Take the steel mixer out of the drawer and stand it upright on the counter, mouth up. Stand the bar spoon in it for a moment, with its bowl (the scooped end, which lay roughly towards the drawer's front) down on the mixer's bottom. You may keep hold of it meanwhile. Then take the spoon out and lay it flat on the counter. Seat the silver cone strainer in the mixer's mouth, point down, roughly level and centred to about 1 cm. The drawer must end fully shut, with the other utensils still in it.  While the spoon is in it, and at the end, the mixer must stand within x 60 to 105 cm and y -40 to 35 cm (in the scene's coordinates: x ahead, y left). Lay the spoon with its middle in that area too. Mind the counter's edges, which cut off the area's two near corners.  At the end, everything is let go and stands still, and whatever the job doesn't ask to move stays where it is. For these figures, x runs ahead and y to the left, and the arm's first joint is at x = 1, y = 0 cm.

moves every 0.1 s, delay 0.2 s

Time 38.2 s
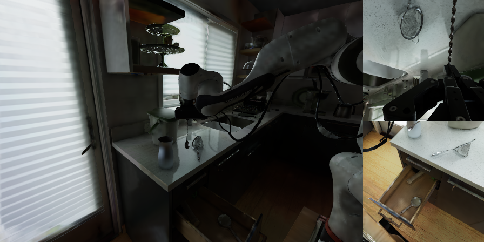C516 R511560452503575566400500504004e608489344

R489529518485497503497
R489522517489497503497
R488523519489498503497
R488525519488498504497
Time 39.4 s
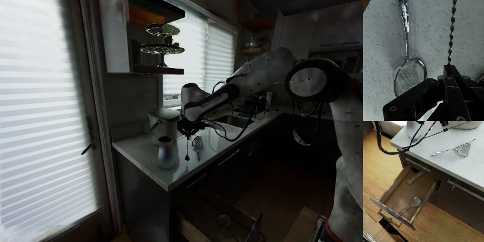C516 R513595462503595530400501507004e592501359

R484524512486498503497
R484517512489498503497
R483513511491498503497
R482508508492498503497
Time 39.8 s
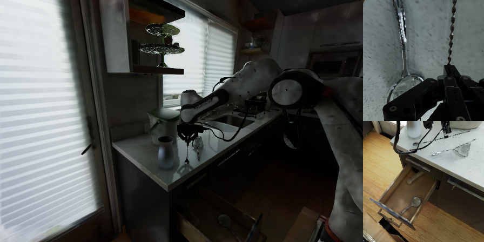C516 R513607464503598517400502508004e587507366

R481505505493497503497
R482501504494497503497
R484499504495497503497
R485496504495498503497
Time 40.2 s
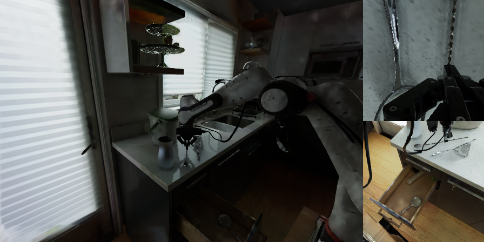C516 R512614465503599510400503508004e585513371

R485494503496498503497
R484494502496498504497
R484494501497498504497
R484494501497498504497
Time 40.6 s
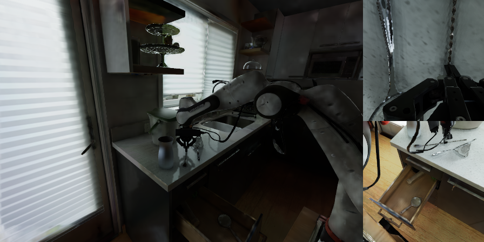C516 R511616465503600506400503508004e583516373

R486492502498498503526
R487492502499497503526
R488491502499497503523
R488492502499497503514
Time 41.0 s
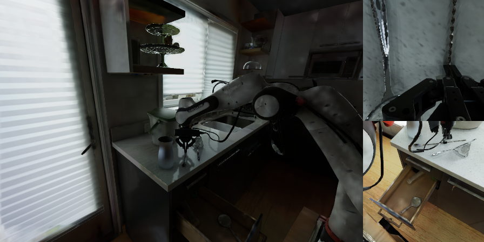C516 R510617465503600504400503508015e583517374

R489491502499498503506
R489491502499498503500
R491491502500498502500
R494492502
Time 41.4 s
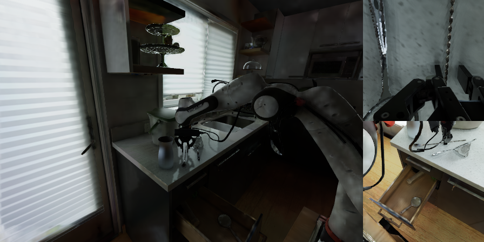C516 R508617465502600503400502507029e583517375

R497494501
R499496500
hold
hold
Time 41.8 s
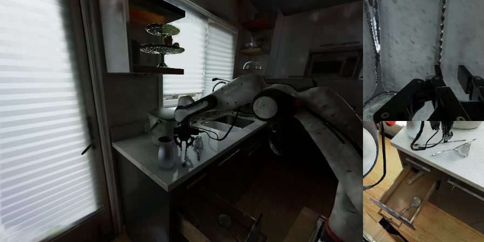C516 R507615466500600503400500506030e582518375

hold
hold
hold
hold
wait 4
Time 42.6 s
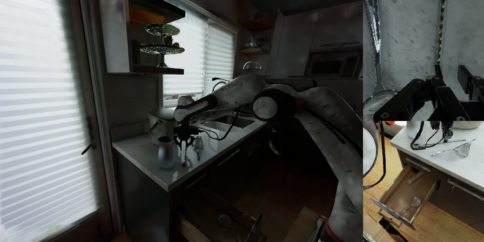C516 R507615466501600504400500506030e582518375

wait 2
R502497497499500502500
R502493496499500504500
R507483492499499509500
R513474490500498514500
R525465487500497520500
